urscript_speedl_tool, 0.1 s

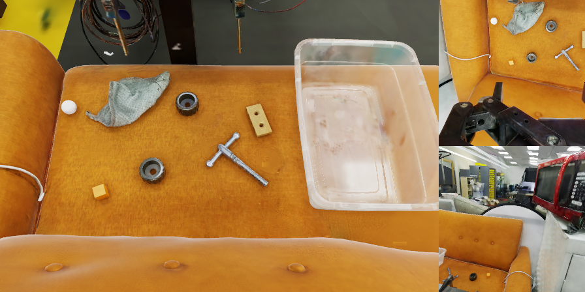R -99 -16 474, -22 97 -10, 97 23 9, 87. Camera 674, 0 89 46, 100 0 0

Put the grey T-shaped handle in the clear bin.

speedl(in_tool([-0.066, 0.106, 0.261, -0.15, -0.01, -0.33]), a=5)
rq_move(14)
